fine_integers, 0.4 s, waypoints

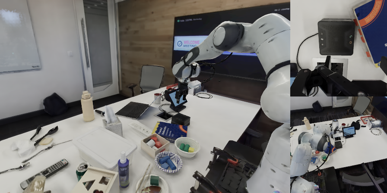R 585 -436 220, 2 -1 -100, 2 100 -1, 87. Camera 89 532 647, 63 -70 -35, -74 -68 2
58538,-43622,21952,328,31220,-191,8733

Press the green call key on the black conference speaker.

57342,-42626,23293,348,31445,93,8774
